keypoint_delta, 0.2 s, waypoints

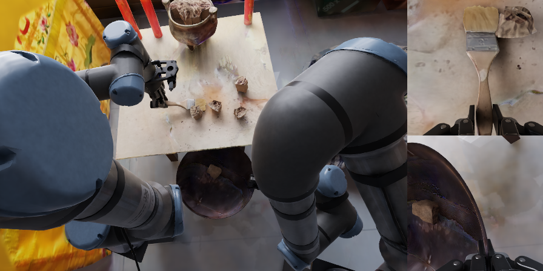R 80 836 162, -53 84 13, 80 55 -23, 6. L -213 692 433, 9 100 0, 2 0 -100, 25. Camera 740, -10 91 39, 99 10 0

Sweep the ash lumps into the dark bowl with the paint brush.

R500500500504502499495497501 L506501417503500528498500477
